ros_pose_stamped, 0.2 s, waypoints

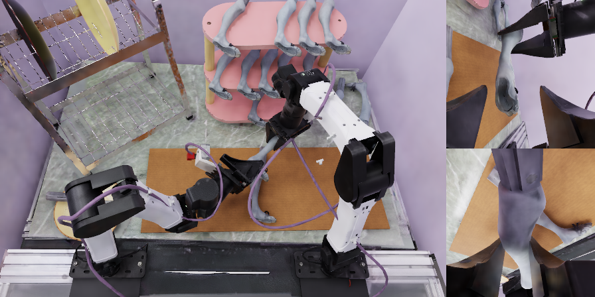R 319 -154 144, 5 0 -100, -82 -57 -5, 29. L 230 -84 160, 81 -58 -4, -16 -29 94, 67. Camera -184 19 944, 52 -2 -86, 0 -100 3
right_pose: {position: {x: 0.3193, y: -0.1538, z: 0.1435}, orientation: {x: -0.886, y: 0.463, z: -0.023, w: 0.014}}
right_gripper: {position: 0.0287}
left_pose: {position: {x: 0.2299, y: -0.0843, z: 0.1596}, orientation: {x: 0.686, y: 0.217, z: 0.416, w: 0.556}}
left_gripper: {position: 0.0670}

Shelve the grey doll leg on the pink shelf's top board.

right_pose: {position: {x: 0.3195, y: -0.1537, z: 0.1436}, orientation: {x: -0.886, y: 0.463, z: -0.023, w: 0.014}}
right_gripper: {position: 0.0000}
left_pose: {position: {x: 0.2410, y: -0.0846, z: 0.1520}, orientation: {x: 0.693, y: 0.210, z: 0.425, w: 0.542}}
left_gripper: {position: 0.0679}
